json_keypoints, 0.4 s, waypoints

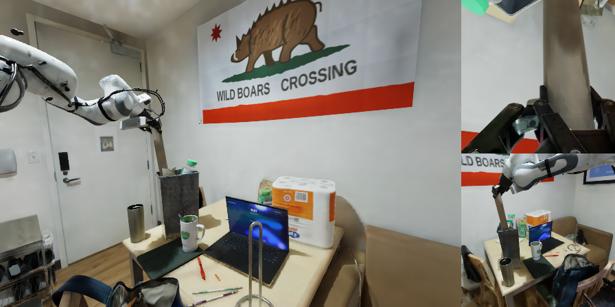R 708 356 588, 71 33 -63, -50 86 -11, 43. Camera 211 -619 582, 75 66 -12, 66 -75 -2
{"arm": {"points": [623.2, 316.7, 662.9, 723.9, 329.1, 591.4, 692.4, 383.4, 584.4]}}

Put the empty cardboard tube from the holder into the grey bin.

{"arm": {"points": [630.4, 343.4, 597.1, 721.0, 371.3, 522.8, 709.7, 390.6, 519.6]}}
